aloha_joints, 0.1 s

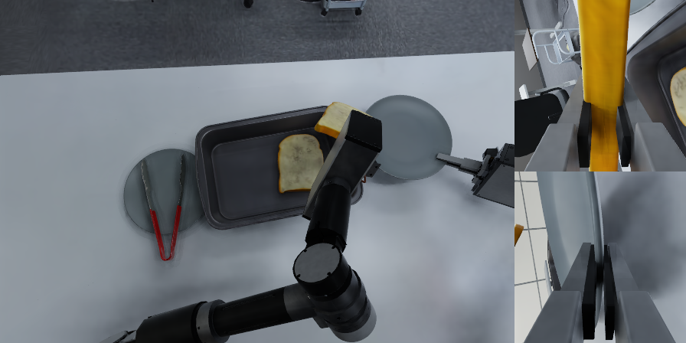R joints 111 -91 -47 -78 51 100 -2, 535 -337 70, 49 78 -40, -20 -34 -92, 3. L joints -105 -107 158 -96 30 76 48, 539 -87 186, 74 -35 -57, -52 24 -82, 9. Camera 333 76 627, 30 0 -95, 0 -100 0
[-1.841, -1.874, 2.750, -1.669, 0.516, 1.329, 0.831, 0.11, 1.941, -1.587, -0.818, -1.356, 0.897, 1.742, -0.029, 0.03]

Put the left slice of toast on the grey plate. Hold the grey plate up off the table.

[-1.927, -1.908, 2.732, -1.547, 0.356, 1.185, 0.929, 0.09, 1.941, -1.587, -0.818, -1.356, 0.897, 1.742, -0.029, 0.00]
